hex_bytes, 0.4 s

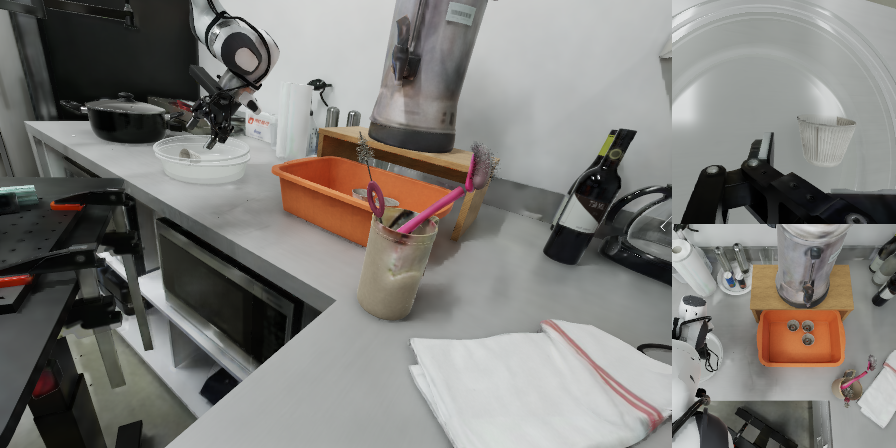R -379 201 887, -56 82 -9, -72 -44 54, 89. Camera 299, 6 42 91, 99 -14 0

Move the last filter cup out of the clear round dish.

80284C8957D283E805000
